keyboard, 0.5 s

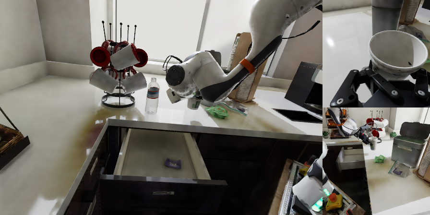R 211 257 768, 45 44 78, 87 0 -50, 76. Camera 369, 5 41 91, 99 -12 0

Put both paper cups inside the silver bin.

> f33 x1
